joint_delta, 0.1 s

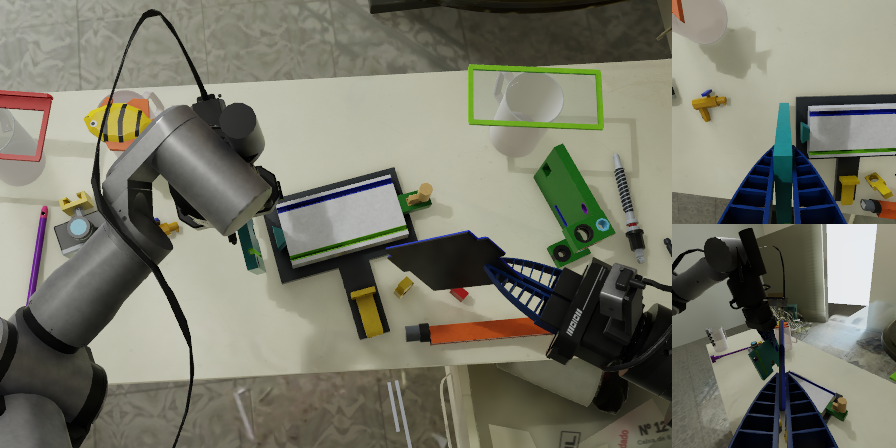R joints 9 -41 -2 -106 53 -56 5, 344 -143 251, 47 88 -5, 87 -47 -14, 5. L joints -50 35 -31 -91 45 100 32, 446 163 137, 18 0 -98, 29 -96 5, 14. Camera 138 31 1125, 28 1 -96, 2 -100 0

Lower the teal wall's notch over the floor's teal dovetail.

R500500500500500500500495 L396458444664563489511486
